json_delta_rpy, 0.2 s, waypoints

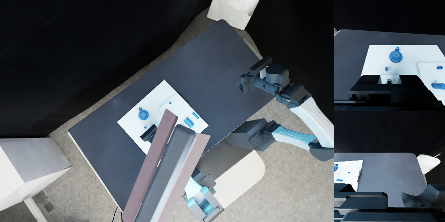R 332 -256 231, 74 -2 -67, -2 -100 0, 74. L 414 258 47, 76 5 -65, 7 -100 0, 9. Camera 355 200 1075, 10 -8 -99, -62 -78 0

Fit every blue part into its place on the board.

{"right": {"position": {"x": -0.1, "y": 0.1, "z": -0.7}, "rotation": {"roll": 0.1, "pitch": 0.1, "yaw": 0.0}}, "left": {"position": {"x": 1.1, "y": -0.1, "z": -1.4}, "rotation": {"roll": 0.2, "pitch": -0.1, "yaw": 0.1}, "grip": 0.00}}
